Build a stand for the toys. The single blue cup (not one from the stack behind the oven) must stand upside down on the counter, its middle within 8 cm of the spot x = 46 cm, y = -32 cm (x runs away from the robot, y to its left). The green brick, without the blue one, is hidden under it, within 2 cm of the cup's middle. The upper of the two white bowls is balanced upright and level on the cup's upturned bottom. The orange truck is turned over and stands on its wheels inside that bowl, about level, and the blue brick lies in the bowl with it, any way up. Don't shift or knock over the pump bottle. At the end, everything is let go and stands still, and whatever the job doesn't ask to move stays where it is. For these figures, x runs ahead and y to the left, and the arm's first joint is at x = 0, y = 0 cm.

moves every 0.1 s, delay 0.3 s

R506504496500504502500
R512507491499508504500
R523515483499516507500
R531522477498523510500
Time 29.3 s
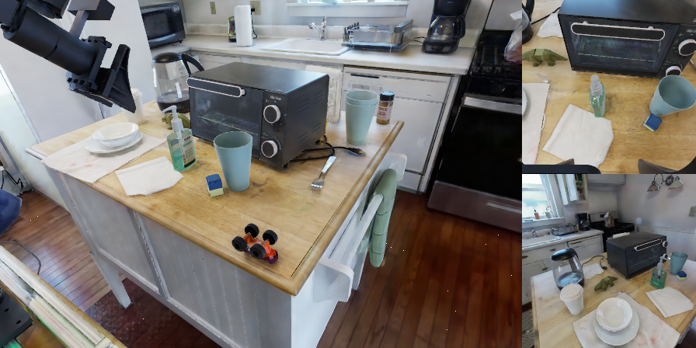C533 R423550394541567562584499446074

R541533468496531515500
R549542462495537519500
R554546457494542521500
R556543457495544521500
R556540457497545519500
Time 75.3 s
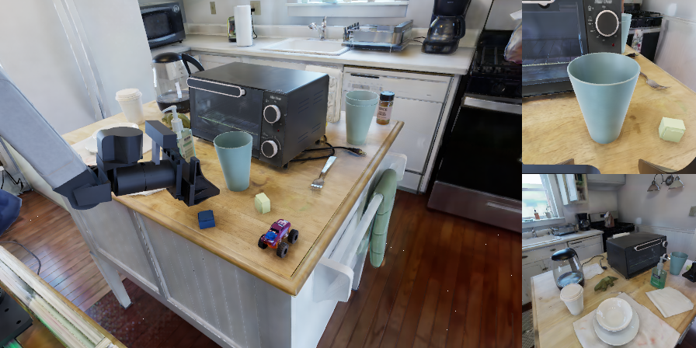C533 R462596388576525560562500422074

R506500505
R511502510
R519502518
R525500524
R526498524
R525498522
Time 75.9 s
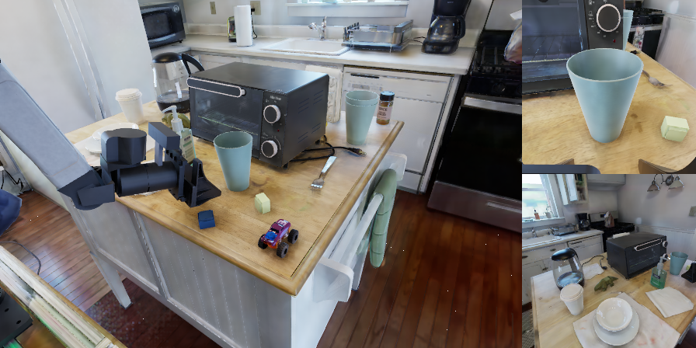C533 R463598390575527560563500422074

R524498519
R523497519
R520496516
R517496513
R511496509
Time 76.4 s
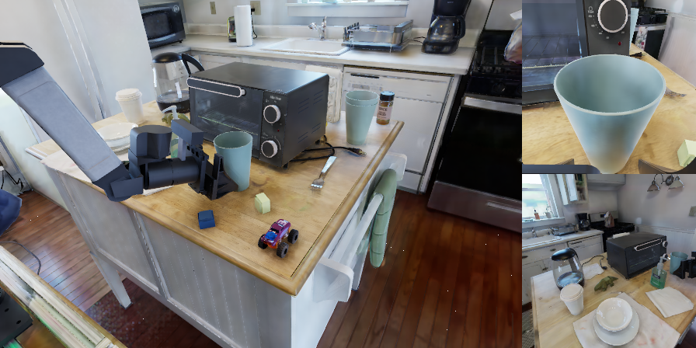C533 R472600398575527561563500423074

R507496506
R505496504
R505495504
R505495504
R504496503
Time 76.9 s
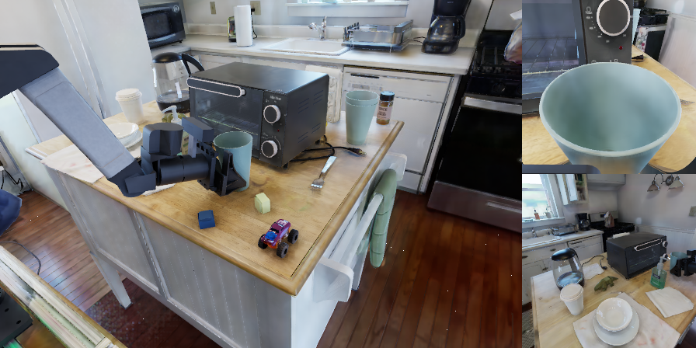C533 R475600401575526561563500423074

R502498501
hold
hold
hold
R501500499500500500466
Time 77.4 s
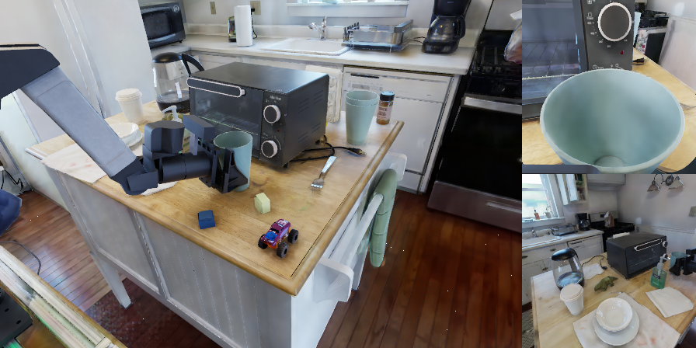C533 R476599402575525561563500423074

R501500500500500500466
R501500500500499500476
R500500500501499500476
R500500499500499500476
R495495496
R490489493
R484484488498500503490
R478480484495500506490
R477480485491499511490
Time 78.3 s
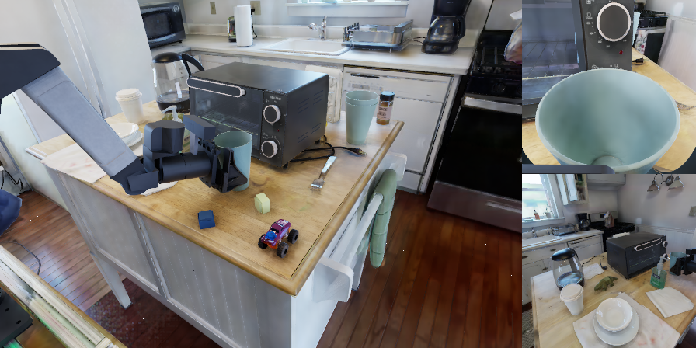C533 R477599402575525561563500422064

R479482487489499513490
R479482490485498518490
R478484492482498522490
R475486491479497524490
R474488491479497525490
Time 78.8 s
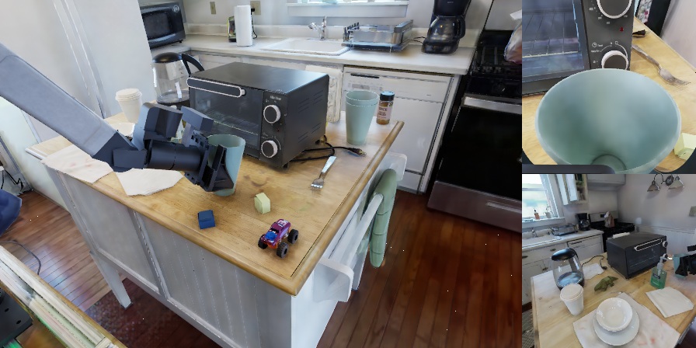C533 R468598396567551554563500422064

R476490492478497526490
R480493494478498526490
R481496495480498524490
R482498496481498522490
R485499497484498519490
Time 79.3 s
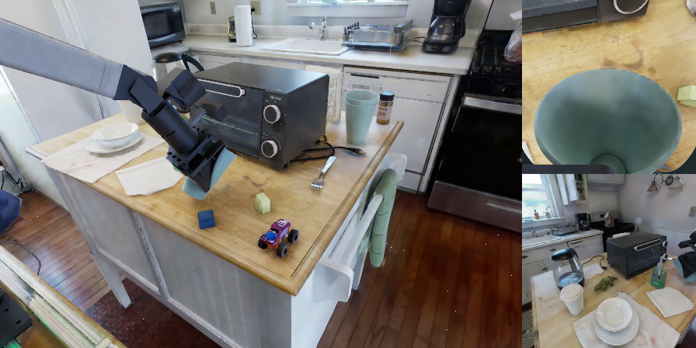C533 R455596388533591527566499424064

R488500498487498516490
R493506500490499512490
R496510501493499510490
R498513503495500507490
R498512502496500506490
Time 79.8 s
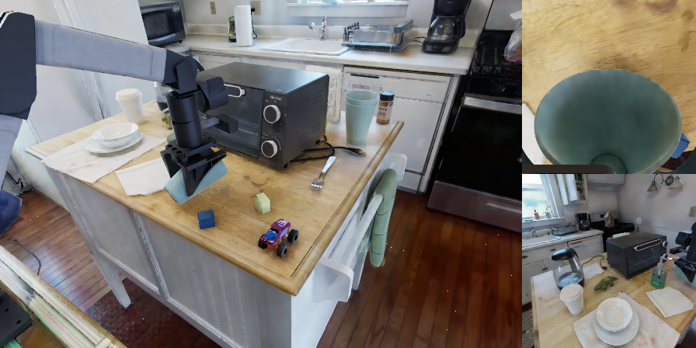C533 R447596384500600498568499426064

R499507503498500503490
R499502503
R499502503
R499502503
R498502503
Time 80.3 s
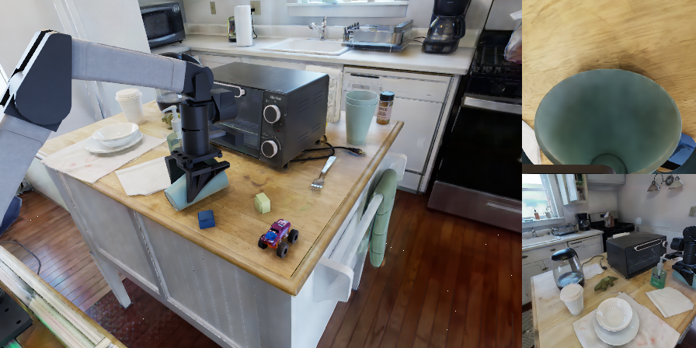C533 R446601384491599490568499427064

R498502502
R498502502
R498502501
R498501501
R498501500
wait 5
R499501500500500501514
R499501500500500501511
R499501500500500501510
hold
R502498499
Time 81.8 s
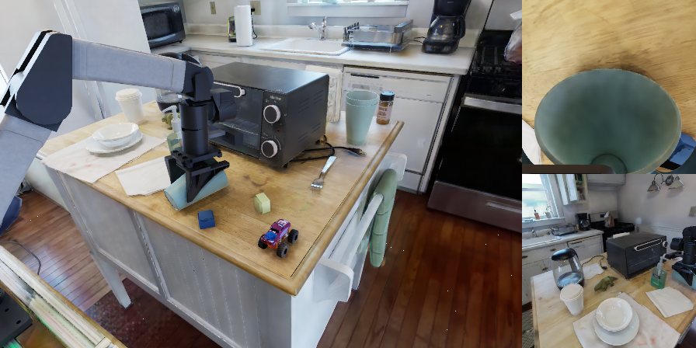C533 R446601384491599490568499427070

R502498499
R502498499503500496500
R503498500506500493500
R500496497510500489500
R499488496513500485500
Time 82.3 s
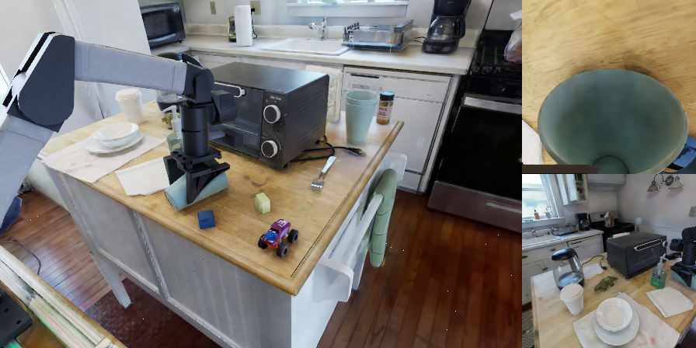C533 R446602384491599490568499427074

R498484495518500480500
R498482495521500477500
R496482493523499474500
R495485492524499474500
R493488491522499475500
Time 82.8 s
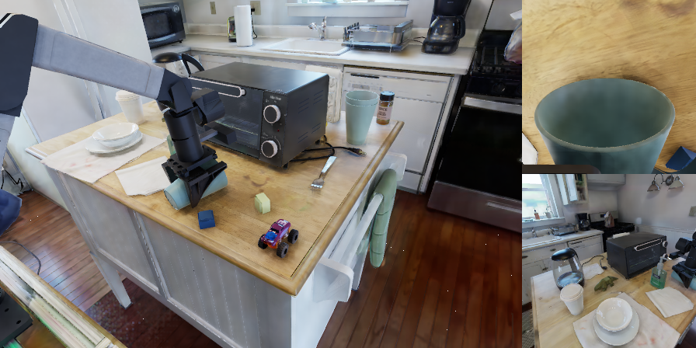C533 R447604386511599509568499427074

R492491490521499477500
R492494490518499479500
R492496489516500482500
R493497490512500485500
R494497491510500488500
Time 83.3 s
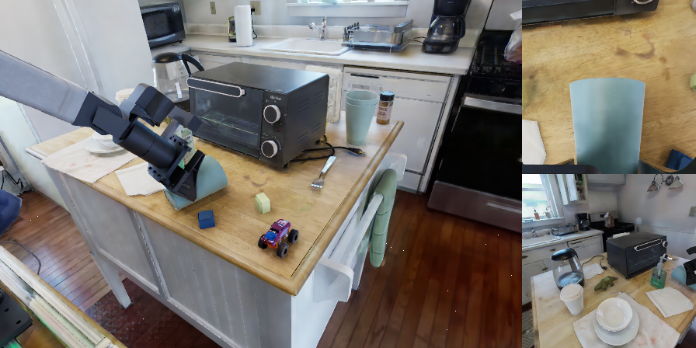C533 R448600387545579542568500427074

R495497492507500491500
R496496493505500493500
R498496494503500495500
R499495495501500497500
R499495495
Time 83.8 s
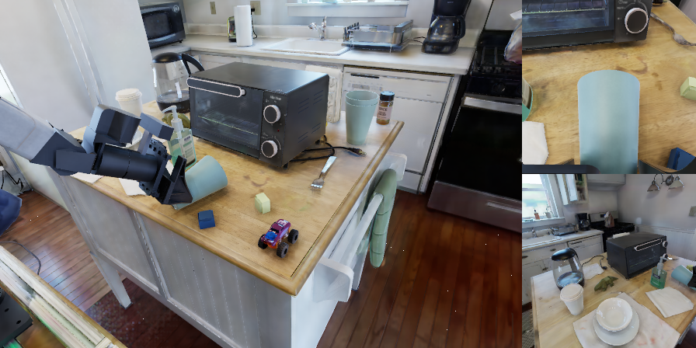C533 R446599385559557556568501427074

R500494495
R500494495
R500496496
R500500496
R499502497
